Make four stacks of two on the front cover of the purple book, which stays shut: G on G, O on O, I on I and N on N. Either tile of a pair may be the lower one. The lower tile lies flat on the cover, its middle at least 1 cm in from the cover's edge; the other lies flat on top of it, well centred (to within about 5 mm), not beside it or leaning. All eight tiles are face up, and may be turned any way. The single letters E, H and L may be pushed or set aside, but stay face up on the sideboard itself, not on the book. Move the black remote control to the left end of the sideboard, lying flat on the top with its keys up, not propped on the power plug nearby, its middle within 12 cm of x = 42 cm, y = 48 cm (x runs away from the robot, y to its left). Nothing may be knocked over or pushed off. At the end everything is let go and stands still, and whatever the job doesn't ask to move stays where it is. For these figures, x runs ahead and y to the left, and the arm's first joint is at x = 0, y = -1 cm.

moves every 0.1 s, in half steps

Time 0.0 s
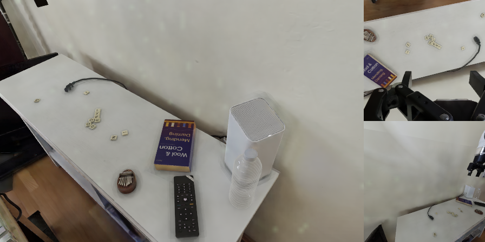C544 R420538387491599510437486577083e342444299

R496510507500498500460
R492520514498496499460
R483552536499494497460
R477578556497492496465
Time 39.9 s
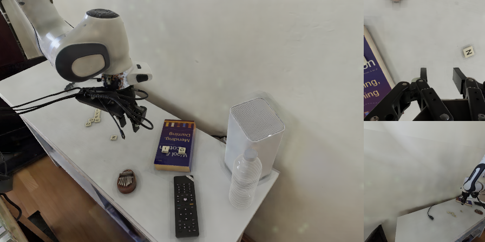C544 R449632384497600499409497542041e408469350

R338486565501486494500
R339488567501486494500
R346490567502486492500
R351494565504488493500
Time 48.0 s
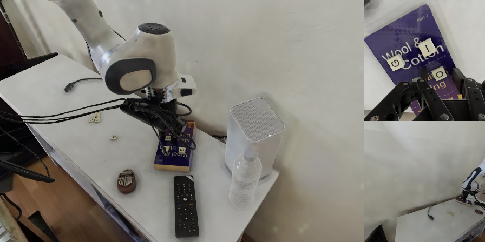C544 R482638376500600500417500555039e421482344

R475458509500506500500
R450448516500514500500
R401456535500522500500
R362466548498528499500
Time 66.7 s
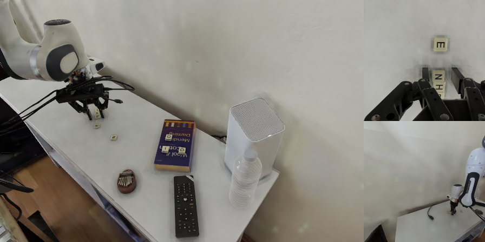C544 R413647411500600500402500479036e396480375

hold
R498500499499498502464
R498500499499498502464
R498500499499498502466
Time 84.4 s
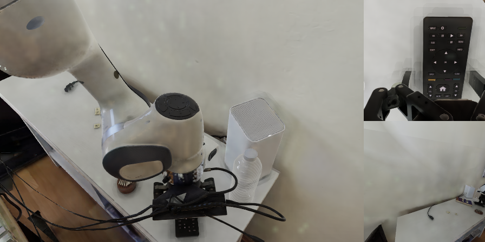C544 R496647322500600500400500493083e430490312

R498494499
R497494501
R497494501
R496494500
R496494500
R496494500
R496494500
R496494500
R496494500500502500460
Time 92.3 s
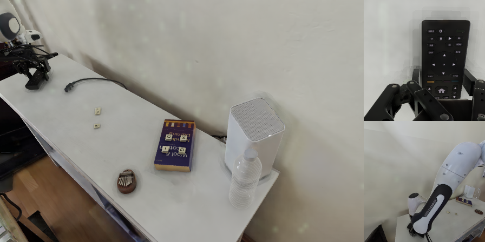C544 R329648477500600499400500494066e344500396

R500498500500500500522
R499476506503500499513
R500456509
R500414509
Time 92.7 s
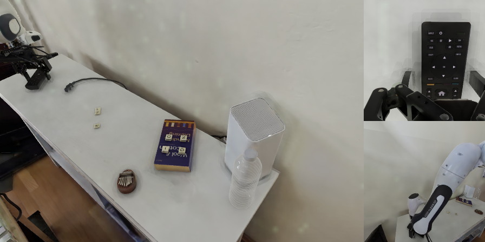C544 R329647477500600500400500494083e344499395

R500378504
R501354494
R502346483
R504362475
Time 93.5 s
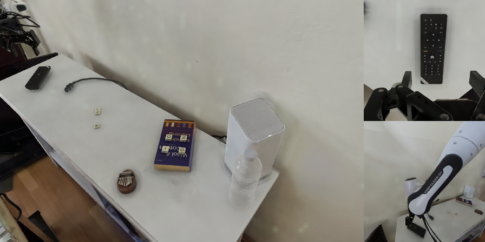C544 R328619480500600501400500494083e345482388

R505476478
R506482481
R505484482
R504482484
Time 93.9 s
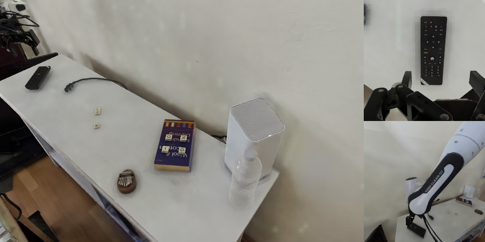C544 R328619479500600500400501493083e345481387

R506482485
R505482487
R503486490
R503492495
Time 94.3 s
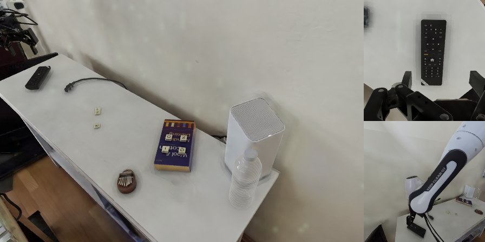C544 R328617477501600500400501493083e346479386

R502498496
hold
R501504503
R502504505
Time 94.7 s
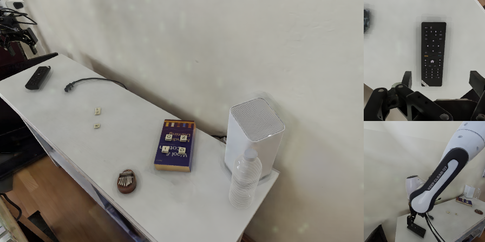C544 R329616476501600500400501494083e346478386

R502502505
R499502506
R499502506
R499502506
R499502506
R499502506
R499502506
R499502506
R499502506
R497504505
R498504504
R499504502
R499504502
R499504502
R499504502
hold
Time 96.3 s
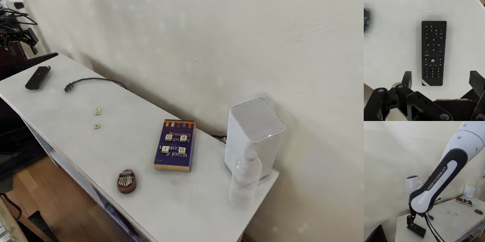C544 R329617477501600500400501494083e346478386

done
